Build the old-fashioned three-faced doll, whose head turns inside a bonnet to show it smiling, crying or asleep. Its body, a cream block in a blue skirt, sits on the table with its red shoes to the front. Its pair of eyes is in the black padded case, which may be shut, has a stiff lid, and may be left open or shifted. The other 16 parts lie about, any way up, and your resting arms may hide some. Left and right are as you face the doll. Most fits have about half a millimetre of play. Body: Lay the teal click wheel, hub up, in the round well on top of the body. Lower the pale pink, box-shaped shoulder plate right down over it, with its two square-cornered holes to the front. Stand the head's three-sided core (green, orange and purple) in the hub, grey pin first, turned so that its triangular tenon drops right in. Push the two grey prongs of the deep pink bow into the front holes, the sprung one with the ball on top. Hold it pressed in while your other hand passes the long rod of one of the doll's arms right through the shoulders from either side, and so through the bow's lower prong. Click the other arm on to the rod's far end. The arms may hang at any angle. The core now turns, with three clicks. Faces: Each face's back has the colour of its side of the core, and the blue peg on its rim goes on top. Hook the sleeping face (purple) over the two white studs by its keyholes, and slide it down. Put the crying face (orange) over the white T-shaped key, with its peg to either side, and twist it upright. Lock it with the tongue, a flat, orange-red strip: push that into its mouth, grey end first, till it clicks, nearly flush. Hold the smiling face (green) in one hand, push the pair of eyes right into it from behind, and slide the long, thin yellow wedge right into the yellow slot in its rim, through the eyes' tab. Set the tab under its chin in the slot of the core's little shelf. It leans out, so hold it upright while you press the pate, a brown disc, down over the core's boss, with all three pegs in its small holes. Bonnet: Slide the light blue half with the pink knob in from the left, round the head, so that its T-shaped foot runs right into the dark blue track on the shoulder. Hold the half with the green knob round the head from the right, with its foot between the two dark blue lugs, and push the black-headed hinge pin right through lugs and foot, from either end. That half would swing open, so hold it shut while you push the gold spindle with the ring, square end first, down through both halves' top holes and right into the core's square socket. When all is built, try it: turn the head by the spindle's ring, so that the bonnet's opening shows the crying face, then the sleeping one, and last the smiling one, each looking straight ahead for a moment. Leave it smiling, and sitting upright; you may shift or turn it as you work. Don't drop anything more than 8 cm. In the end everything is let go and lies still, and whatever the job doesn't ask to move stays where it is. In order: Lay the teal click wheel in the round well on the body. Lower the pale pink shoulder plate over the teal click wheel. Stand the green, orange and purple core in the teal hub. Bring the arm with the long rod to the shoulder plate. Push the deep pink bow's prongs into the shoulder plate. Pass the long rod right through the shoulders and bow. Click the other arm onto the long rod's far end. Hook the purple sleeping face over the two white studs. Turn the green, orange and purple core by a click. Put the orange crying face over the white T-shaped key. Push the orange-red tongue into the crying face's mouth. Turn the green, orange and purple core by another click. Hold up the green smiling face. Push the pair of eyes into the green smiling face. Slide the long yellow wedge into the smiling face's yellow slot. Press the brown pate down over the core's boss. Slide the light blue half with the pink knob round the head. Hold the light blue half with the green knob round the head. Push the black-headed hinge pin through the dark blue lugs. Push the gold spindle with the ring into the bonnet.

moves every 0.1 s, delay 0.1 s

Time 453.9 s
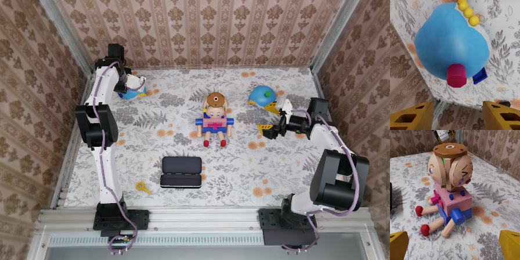C561 R554696369413528541543500590081 L412713426485589543478540411042

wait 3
L500507504
L499513507500500499500
L499518511
L499525513
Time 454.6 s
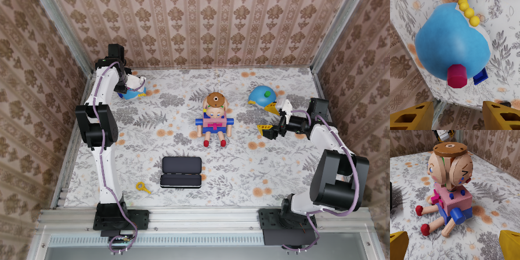C561 R554696369413528541543500590081 L412713426485588544478541411042

L498525511
L497528511
L497525512499500499500
L496521513
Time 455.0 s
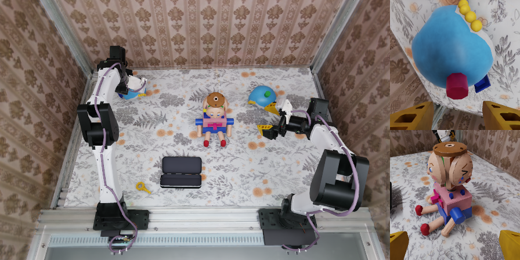C561 R554696369413528541543500590081 L412717428486589544478540411042

L497518511
L496517511
L496517511
L497517510
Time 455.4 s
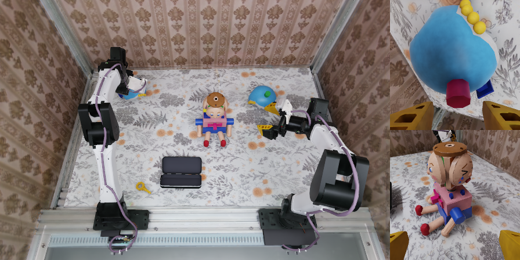C561 R554696369413528541543500590081 L412719429486589544478541411042

L496519509
L496519509
L496518509
L496517508
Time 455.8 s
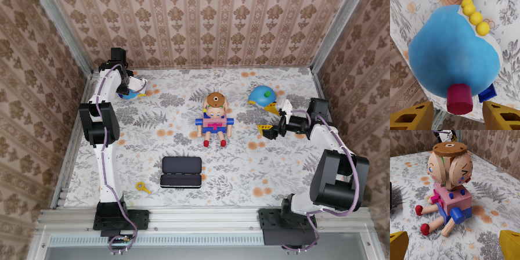C561 R554696369413528541543500590081 L412721431487589544478541411042

L497514508
L497512507
L497512507
L497513506
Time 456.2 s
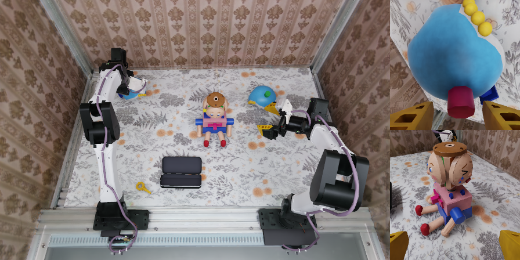C561 R554696369413528541543500590081 L411722431487588545478541412042

L497512504
L498508501
L499502501
hold
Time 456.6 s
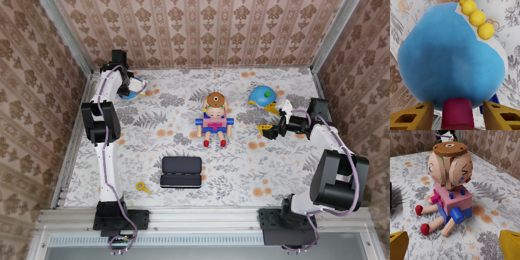C561 R554696369413528541543500590081 L411726432486589543478540411042

hold
hold
hold
hold
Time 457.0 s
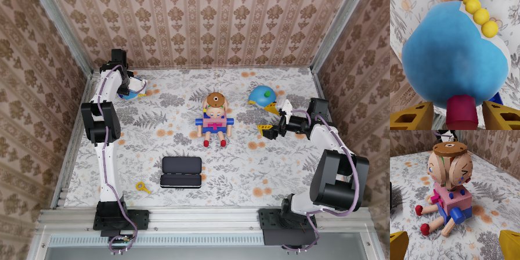C561 R554696369413528541543500590081 L411725433486589544478541411042

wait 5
L500500499499500500460
L500500499499500500460
L500500499499500500478
L501500497499500500477
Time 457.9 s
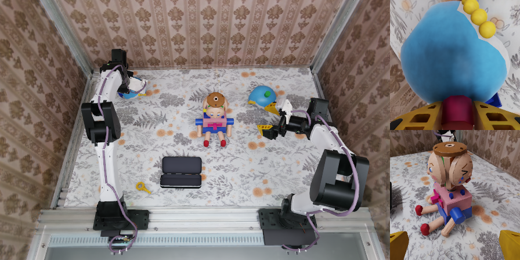C561 R554696369413528541543500590081 L411725433487589544478541411024

L500500497499500500477
L500500497
L500500497
L500500497
L500500497
L500500497
L500500498
L500500498
L501485498
L501469497
L515460489503502493490
L528458482507503487490
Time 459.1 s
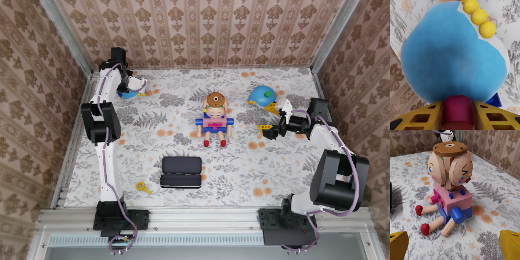C561 R554696369413528541543500590081 L411722432487589543478540411024

L538466473507505482490
L542458478512505480490
L538455492517504481490
L541458494518505479490
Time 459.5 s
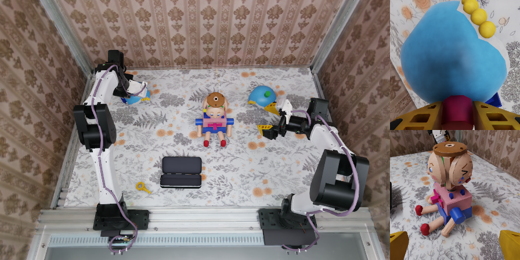C561 R554696369413528541543500590081 L418718420501592540480539410024

L544462493517506477490
L537468497514505481490
L538466497515506480490
L540465495516507477490
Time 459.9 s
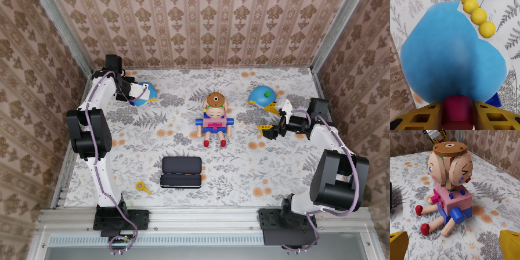C561 R554696369413528541543500590081 L427714414519587545484548414024

L543467488515508474490
L543464489516509472490
L543462492517510472490
L542463491516510471490
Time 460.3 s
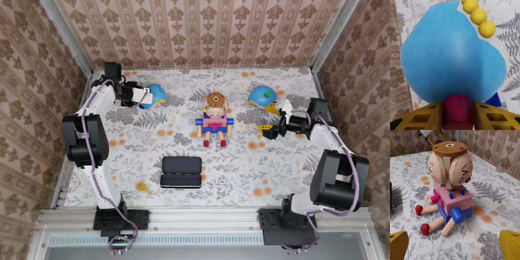C561 R554696369413528541543500590081 L436712407539579547490555417024

L542464490515512471490
L541463488515513471490
L543463487514515472490
L544462484513517472490
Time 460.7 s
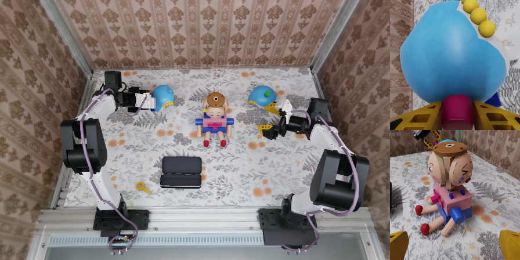C561 R554696369413528541543500590081 L447710402561564546497561421024

L543461483513518473490
L543462479512519473490
L544463477511520474490
L543463475511521474490
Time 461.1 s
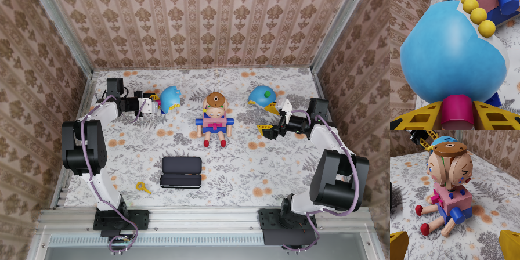C561 R554696369413528541543500590081 L456708396580546539501564423024

L541465477510520477490
L536469479509518480490
L531474482508516483490
L523479486506513487490
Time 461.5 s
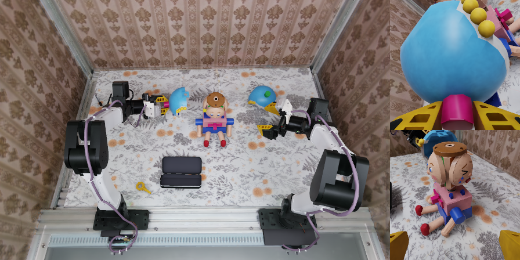C561 R554696369413528541543500590081 L465703391591530529502567426024

L520486490505509491490
L518492493503507494490
L518497493502505495490
L517500494501504496490
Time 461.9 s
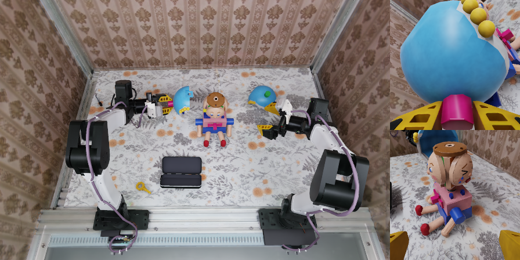C561 R554696369413528541543500590081 L471699389595521523502571429024

L516501494501504496490
L515501496501503497490
L514501496501503497490
L511501496501502497490
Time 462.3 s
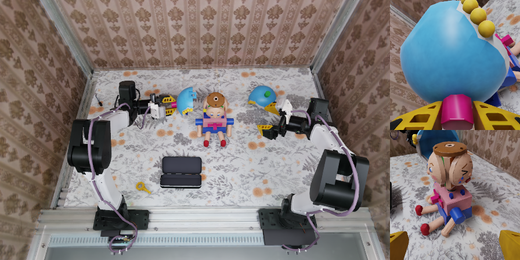C561 R554696369413528541543500590081 L474700388596519521502571429024

L508501497501502498490
L507501498
L506500498
L506500498
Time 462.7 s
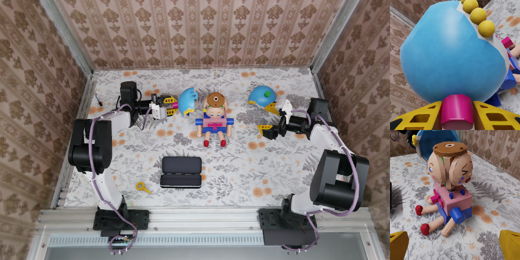C561 R554696369413528541543500590081 L475700388596518521502571429024

L506499498
L505499498
L503499498
L502500498
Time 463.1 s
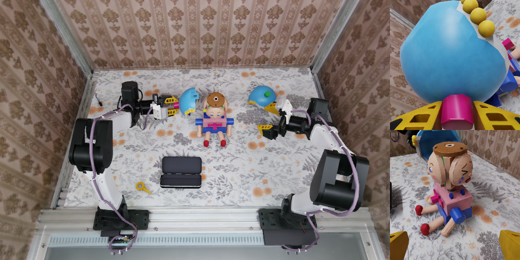C561 R554696369413528541543500590081 L477700388596517520502571430024

hold
hold
hold
hold
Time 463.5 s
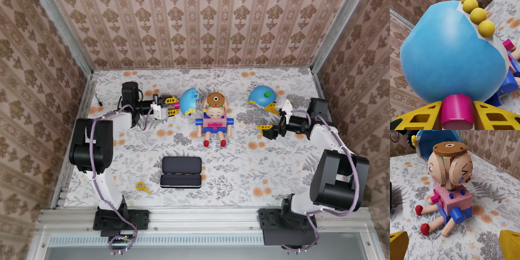C561 R554696369413528541543500590081 L477700388596517520502571430024

hold
L505503499
L510506500
L515508500
L516508502
